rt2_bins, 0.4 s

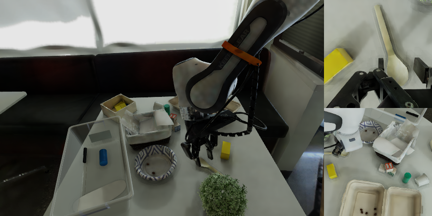R 451 101 34, -33 12 -94, 37 93 -1, 47. Camera 291 481 544, 54 -61 -57, -78 -63 -7

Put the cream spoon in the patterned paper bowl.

0 117 131 126 117 90 169 136
